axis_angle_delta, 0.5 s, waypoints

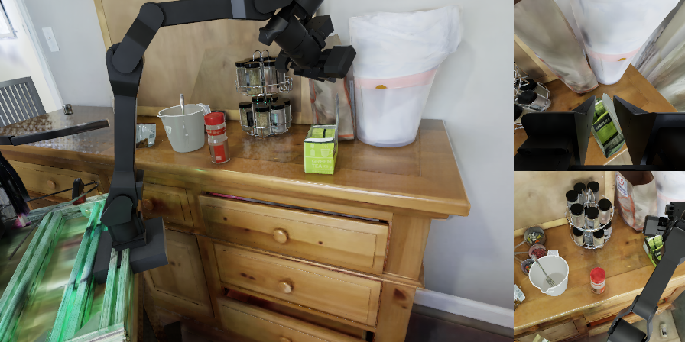R 506 29 209, 70 27 -66, 36 -93 0, 28. Camera 134 -593 347, 25 85 -46, 94 -32 -9

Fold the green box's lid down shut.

position: 4.2 -11.6 -4.2; rotation: 0.09 0.17 -0.98 7.3; gripper: 2.8
